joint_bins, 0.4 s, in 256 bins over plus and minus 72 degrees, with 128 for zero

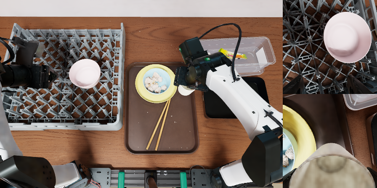R joints 22 100 78 -56 8 32, 350 -146 118, 24 -5 -97, -22 -98 0, 74. L joints 28 90 89 -74 28 35, 324 337 237, 43 -28 -86, -23 -95 20, 50. Camera 63 33 793, 33 0 -94, 1 -100 0

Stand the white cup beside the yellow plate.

128 128 128 128 128 128 177 128 128 128 128 128 128 138
